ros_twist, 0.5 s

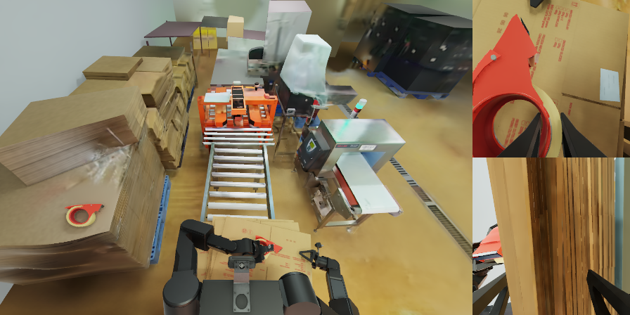R 231 -378 965, 38 91 -18, -3 -18 -98, 77. L 201 -136 1084, -2 -58 -81, -100 -1 3, 21. Camera -73 45 2155, 67 -4 -74, -2 -100 3

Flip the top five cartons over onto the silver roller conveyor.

right_twist: {linear: {x: 0.002, y: 0.047, z: 0.000}, angular: {x: 0.05, y: 0.02, z: 0.08}}
right_gripper: {position: 0.077}
left_twist: {linear: {x: 0.020, y: 0.124, z: 0.016}, angular: {x: -0.01, y: 0.01, z: 0.00}}
left_gripper: {position: 0.000}
